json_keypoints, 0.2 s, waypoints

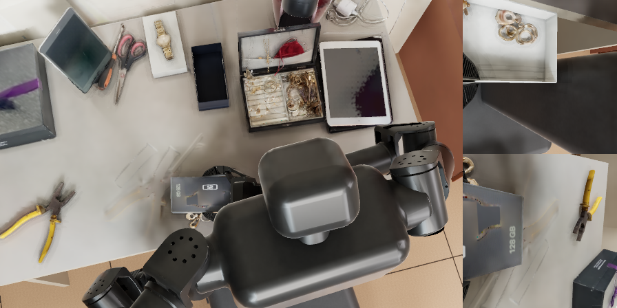R 200 166 40, 32 82 -47, 95 -29 15, 88. L 13 211 -15, -5 -61 -79, -100 7 1, 2. Camera -98 178 1497, 25 -8 -97, -29 -96 0
{"right": {"points": [160.9, 67.4, 95.6, 148.8, 181.6, 31.6, 250.6, 150.9, 48.0]}, "left": {"points": [18.8, 284.5, 80.2, 1.9, 211.9, -14.4, 23.8, 210.4, -14.7]}}

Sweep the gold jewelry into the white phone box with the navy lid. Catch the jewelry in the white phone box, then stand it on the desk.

{"right": {"points": [146.5, 74.0, 91.3, 130.6, 187.1, 29.0, 227.7, 163.1, 42.4]}, "left": {"points": [19.0, 283.1, 80.9, 3.9, 210.0, -13.6, 23.8, 208.6, -13.6]}}
